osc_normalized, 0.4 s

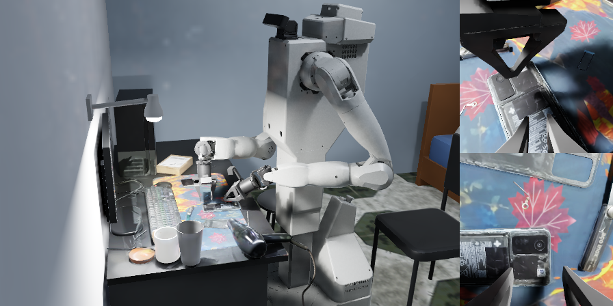R 473 61 55, 2 24 -97, 98 -21 -3, 45. L 387 79 51, 67 -47 -58, -60 -79 -6, 16. Camera 950 1706 879, -31 -89 -34, -94 33 0

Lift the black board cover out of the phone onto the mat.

[0.001, 0.006, -0.006, -0.005, 0.017, 0.002, -0.01, 0.000, 0.000, 0.000, 0.000, 0.000, 0.000, 0.63]
